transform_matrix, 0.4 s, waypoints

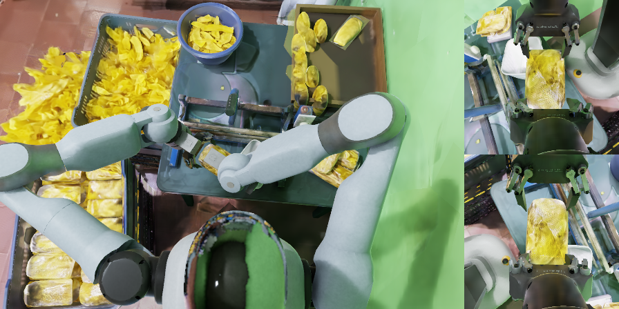R 326 16 196, 26 4 -97, 85 -49 21, 73. L 372 103 200, 1 -37 -93, -85 49 -20, 84. Camera 47 9 1297, 29 1 -96, 6 -100 1
right matrix: 0.466 0.847 0.257 0.326 0.871 -0.490 0.037 0.016 0.157 0.206 -0.966 0.196; gripper: 0.073
left matrix: -0.531 -0.848 0.008 0.372 -0.788 0.490 -0.372 0.103 0.311 -0.204 -0.928 0.200; gripper: 0.084

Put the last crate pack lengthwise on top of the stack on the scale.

right matrix: 0.357 0.903 0.238 0.335 0.922 -0.382 0.064 -0.015 0.148 0.197 -0.969 0.197; gripper: 0.033
left matrix: -0.462 -0.887 0.021 0.325 -0.827 0.422 -0.372 0.167 0.321 -0.189 -0.928 0.227
